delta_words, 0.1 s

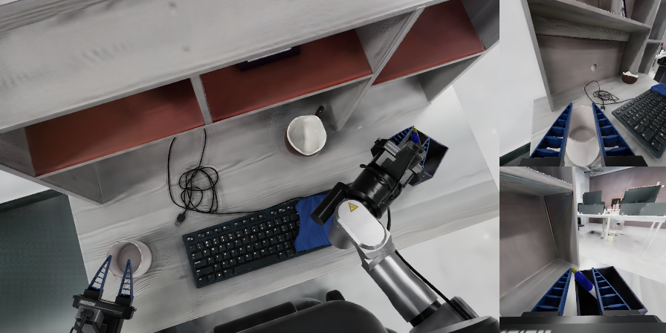R 377 937 275, 65 21 73, 75 -1 -66, 38. L -276 936 -3, 21 4 98, 98 0 -21, 36. Camera 1065, 0 98 22, 100 0 0

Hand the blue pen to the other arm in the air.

R left 2 down 2 away 1 tipaway 0 close 1 L tipaway 0 close 1
